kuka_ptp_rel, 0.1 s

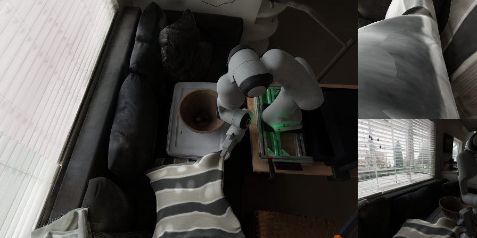R joints 12 48 3 -151 137 95 -55, 295 231 319, 47 83 -29, -23 -20 -95, 48. Camera 502 634 1547, 4 -45 -89, -100 -7 -1

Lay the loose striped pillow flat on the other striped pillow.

PTP_REL {A1 0.04, A2 0.09, A3 -0.11, A4 0.01, A5 -0.18, A6 -0.19, A7 -0.01}
GRIP(77.8)
